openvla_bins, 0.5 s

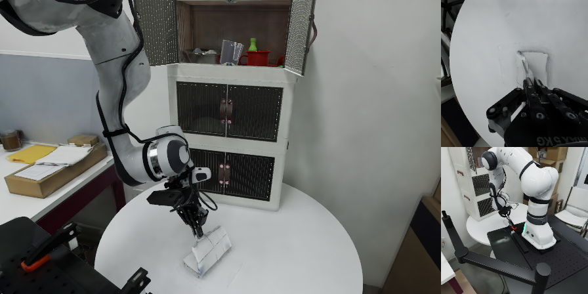R -68 270 763, 26 95 14, -74 11 67, 9. Camera 654, 3 -92 -39

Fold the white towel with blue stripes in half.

115 141 146 115 134 114 1
